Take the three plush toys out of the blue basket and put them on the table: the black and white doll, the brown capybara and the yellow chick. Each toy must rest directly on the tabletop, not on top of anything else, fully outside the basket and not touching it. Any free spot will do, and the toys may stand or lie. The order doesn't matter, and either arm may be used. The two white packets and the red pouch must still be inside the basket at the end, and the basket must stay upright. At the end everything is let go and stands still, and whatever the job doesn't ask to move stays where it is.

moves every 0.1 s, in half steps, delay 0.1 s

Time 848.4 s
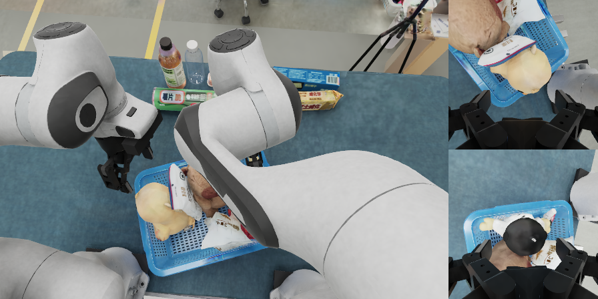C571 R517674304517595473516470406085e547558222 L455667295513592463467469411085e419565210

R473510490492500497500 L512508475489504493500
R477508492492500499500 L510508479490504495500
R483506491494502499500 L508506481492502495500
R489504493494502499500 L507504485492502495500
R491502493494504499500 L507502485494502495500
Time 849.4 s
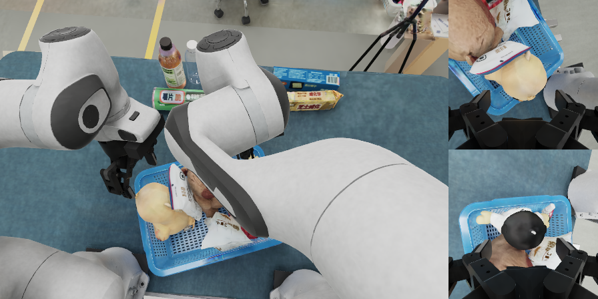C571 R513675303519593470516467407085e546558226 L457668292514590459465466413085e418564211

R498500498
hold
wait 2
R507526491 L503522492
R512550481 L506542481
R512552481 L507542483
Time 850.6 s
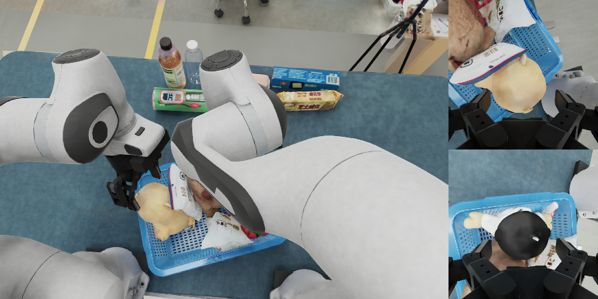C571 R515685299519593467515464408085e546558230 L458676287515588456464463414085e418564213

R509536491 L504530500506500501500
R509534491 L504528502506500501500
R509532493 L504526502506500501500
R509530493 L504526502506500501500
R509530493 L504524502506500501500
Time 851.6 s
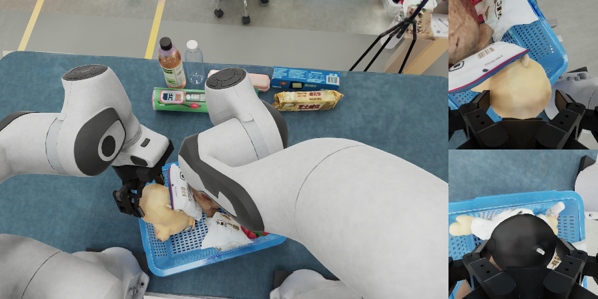C571 R516693296518593467514464408085e545558233 L459682284515589456464464414085e418563214

R508512499 L501512506
R508512499 L501512506
R508512499 L501512506
R508510499 L500510504
R508506499 L500506504
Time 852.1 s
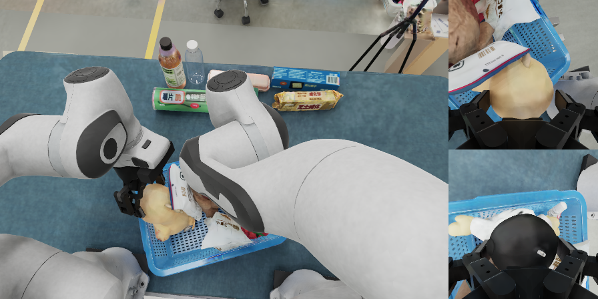C571 R516694296518593468514465407085e545558233 L459683284514589458464465414085e418563214

R506500501
R506498501
R506496501
R506496501
R506496501
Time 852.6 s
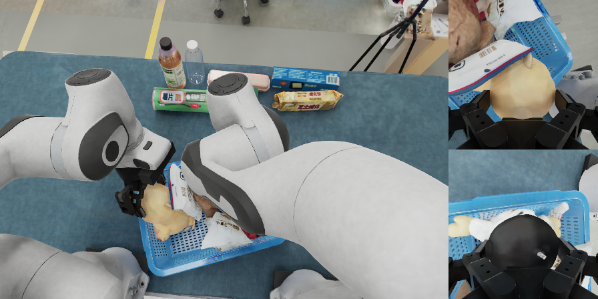C571 R516695296518593469515466407085e545558233 L460684285514590459464466413085e418563214

R504498502
hold
hold
hold
hold
R500500500500500500460 L498498500500500500460
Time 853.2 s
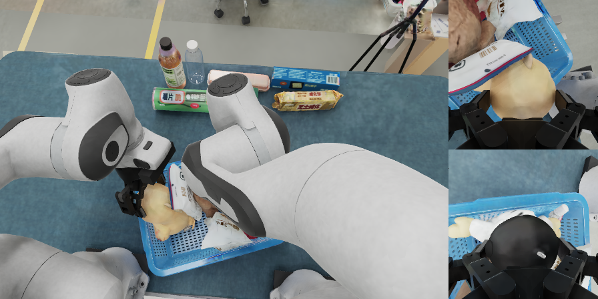C571 R517695296519593470515467407085e545558233 L460684285514590459465466413085e418563214

R500500500500500500460 L498498500500500500460
R500500500500500500460 L500498500500500500460
R500502498498500500460 L500498500500500500460
R500504500498502502460 L500498500498500500460
R500504500498502502460 L500498498498500500460
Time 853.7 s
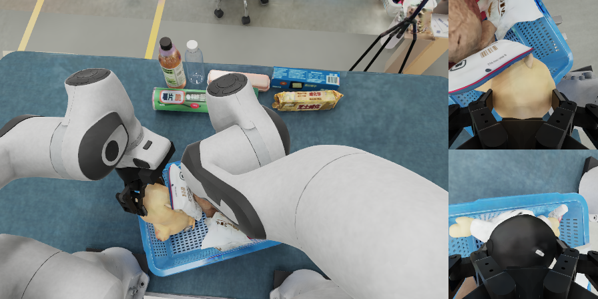C571 R517694296519594470515467407072e545558232 L460684285514590459465466413072e418563214

L500498498498500500460
hold
hold
hold
hold
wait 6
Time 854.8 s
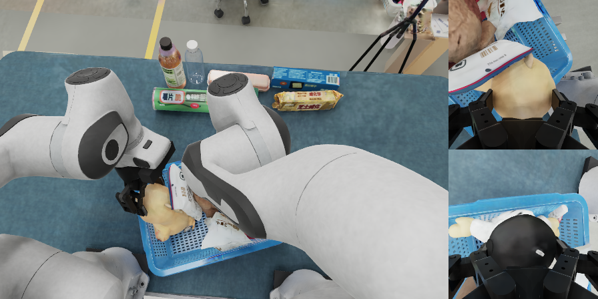C571 R517694296519594470515467407072e545558232 L460684285514590458465465413071e419563214

hold
hold
L500502500500500500514
L500502500500500500513
L500502500500500500513
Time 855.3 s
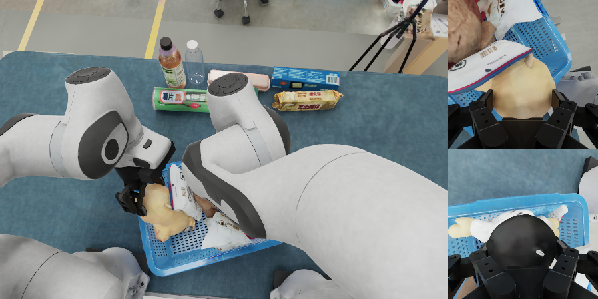C571 R517694296519594470515467407072e545558232 L460684285514590458465465413074e419563214

L500500502502500500508
hold
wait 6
L500504500
L500508498
L500508498
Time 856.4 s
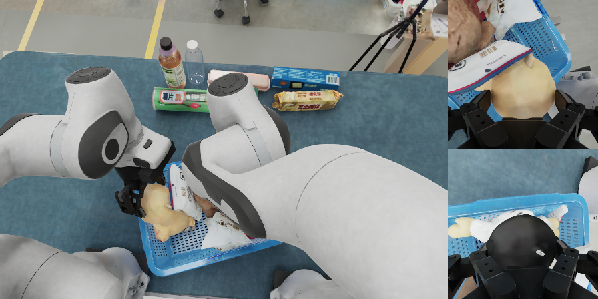C571 R517694296519594470515467407072e545558232 L460684285514590458465465413085e419563214

L500508498
L500508498
L500508498
L500508498
L500508496
L500506496
L500504496
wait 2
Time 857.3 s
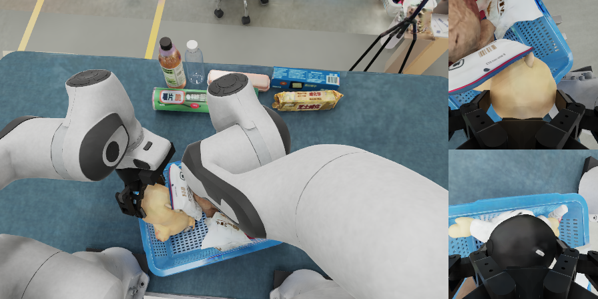C571 R517694296519594470515467407072e545558232 L459685284514590458465465413085e419563214

hold
L502498500500500498460
L502498500500500498460
L502500500500502500460
L500500500500502500460
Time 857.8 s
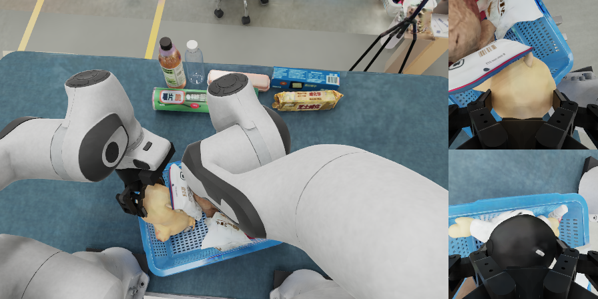C571 R517694296519594470515467407072e545558232 L460684284515590459465466413074e419563214

L500500500498502500460
L500500500498502500460
hold
hold
hold
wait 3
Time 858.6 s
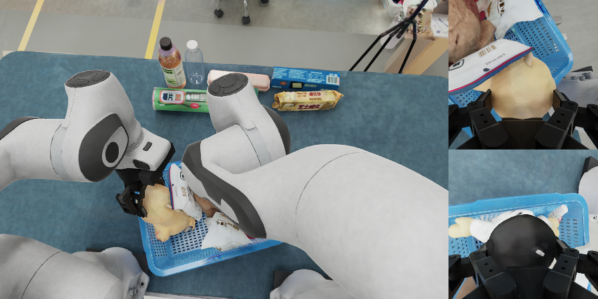C571 R517694296519594470515467407072e545558232 L460685284515590459465466413074e419563214

hold
hold
hold
hold
hold
hold
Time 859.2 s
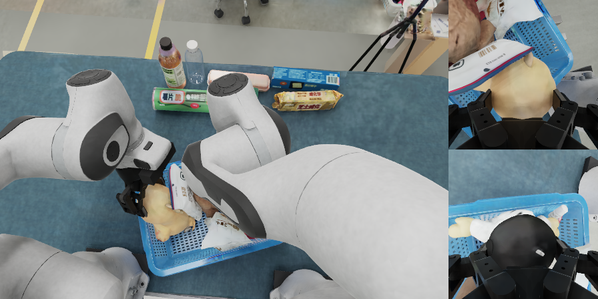C571 R517694296519594470515467407072e545558232 L460685285514590458465465413073e419563214

hold
R500482500 L496476498
R502460500 L494452499
R504426500 L488412501
R506394499 L482380506
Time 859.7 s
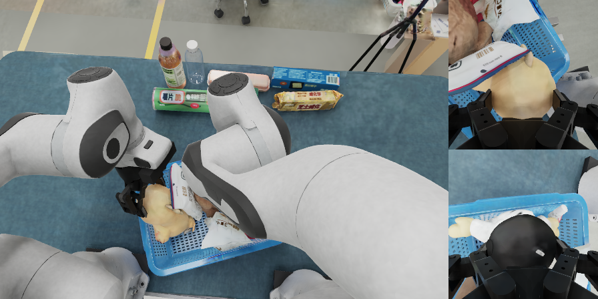C571 R517693296519593470514467407072e545558231 L460682284514589456464463414073e418564214

R504360504 L475352508506496499490
R502338504 L469336509508494501490
R514334503 L440348521510498505490
R526338504500496504490 L415364533513504509490
R547378506500496504490 L399412543511510513490
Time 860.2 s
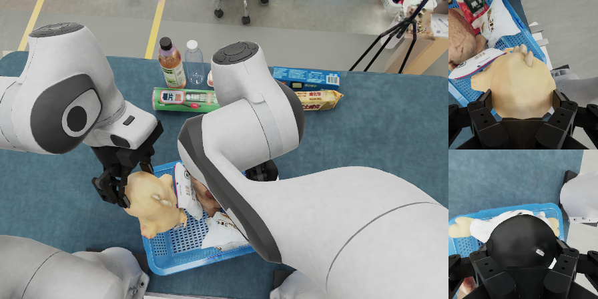C571 R521673297519593469512466407072e548559218 L456658286513589456461464415073e415568204

R565418508500496504490 L397452545509514513490
R579450511502494502490 L399482545507518513490
R565468508500494500490 L425494533505514510490
R567480506500494500490 L425498535505514510490
R571486506500492498490 L419498541505516512490
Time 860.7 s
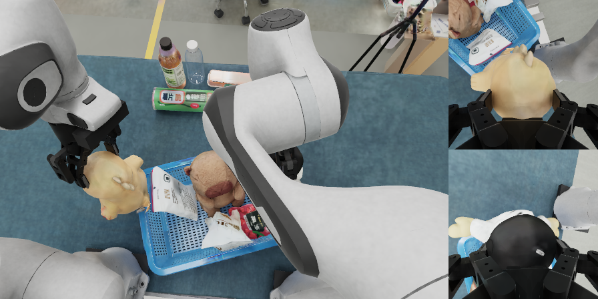C571 R532661300517594470512468406072e550560210 L439650293502592461455466417073e415569204

R581488507502492498490 L410498548509518511490
R567488506502494500490 L426496545509514509490
R567490508504494500490 L426498547509514507490
R571490512506494499490 L420498549509516509490
R580492515506492499490 L410500554511518511490
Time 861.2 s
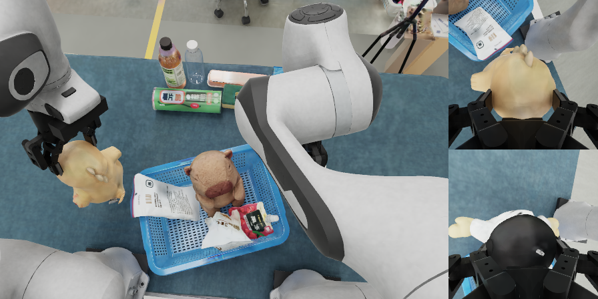C571 R546662303517594469512467406072e550560210 L425651300490593464448464422073e416566208

R565492510504492500490 L426498545509514509490
R565500512504492500490 L424502545509514509490
R567508514506492499490 L420506547511516509490
R574514518506494499490 L410508552511518511490
R561512513504494500490 L425506543509514507490
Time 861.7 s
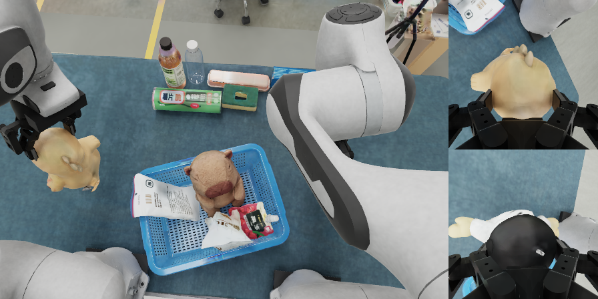C571 R558663305518594471512469406072e550560211 L412652307482593468443464427073e417565211

R553528513502494500490 L427518540509518509490
R545546514502492500490 L427532542511522513490
R546562516504492498490 L424544545513526515490
R533546511502494498490 L444538529511520511490
R521550508502494498490 L461554515511520511490
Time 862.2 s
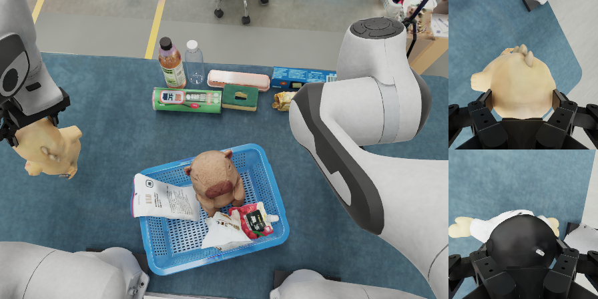C571 R568671307518595473512471405072e551559215 L399657315471592475436462433073e417563215

R509554507502494500490 L475568510511522511490
R505558508504494500490 L481580508513524513490
R504560506502494498490 L486584503513522511490
R504554506 L490578501511518509490
R505544508 L492566501511512509490
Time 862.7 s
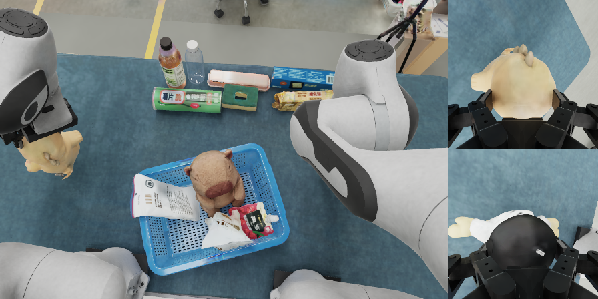C571 R569683307517595474514472405072e552558222 L396670317461591483430459442073e418562218

R503534510 L494554501510508505490
R503528510 L494542503510504503490
R503522510 L494534504510500503490
R505512510 L494522504510498501490
R505510510 L494518504510498501490
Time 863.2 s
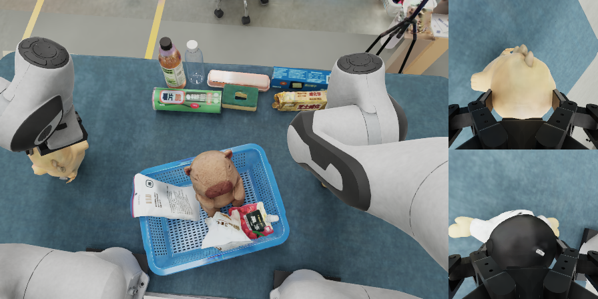C571 R569691307517595474515471405072e552558229 L395680316457590487428458446072e419561222

R505508510 L494518504510498501490
R505510508 L494520504508496501490
R505512508 L494520503508496499490
R503512508 L494520503508496499490
R503506508 L494514504508496499490
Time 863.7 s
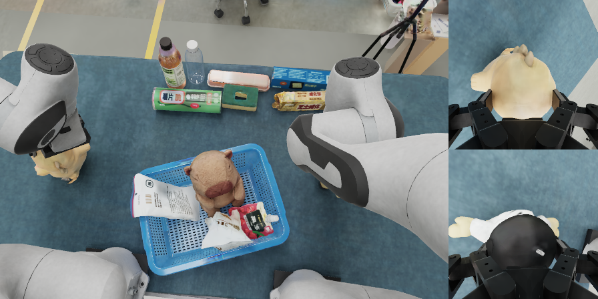C571 R569694307517595474515471405072e553557231 L395683316457589487428457446072e420560225

R503500510 L494510504508496501490
R503496510 L496504504508498501490
R505496510 L496502504510498501490
R505496510 L496500504510498499490
R505496510 L496500504510496499490
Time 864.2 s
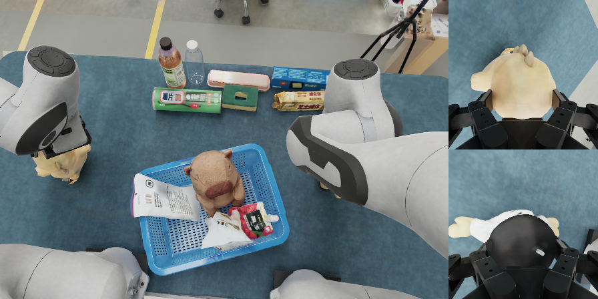C571 R569694307518595474515471405072e553558232 L395684316457589487428457446072e420560227

R503496508 L498500500508498499490
R501496506
R499496506
R498498504 L502496498
R498498502 L502496500
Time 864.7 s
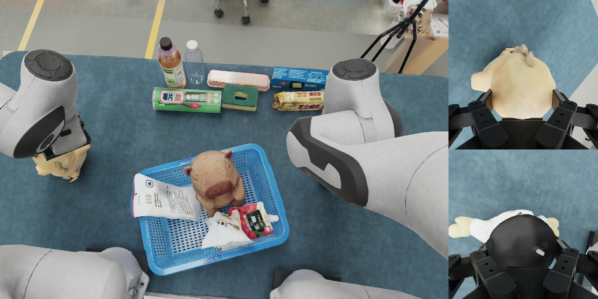C571 R570694307519595475515472405072e553558232 L394685317457590490428459443072e420560226

R498498502 L502496500
R498498502
R498498502
hold
hold
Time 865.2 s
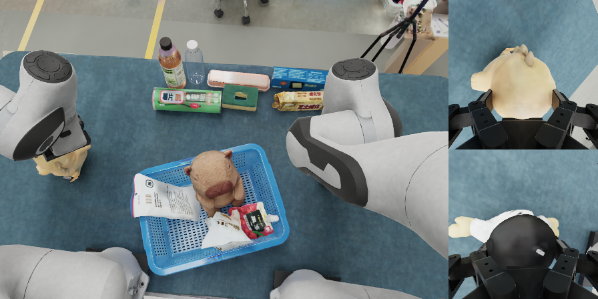C571 R570694308519595475515472405072e553558232 L395684317457590491428460443072e420560225

hold
hold
hold
R500498498500500500514 L498500500498500500514
R500498498500500500513 L498498500498500500513
R500498498500500500513 L500498500498500500513
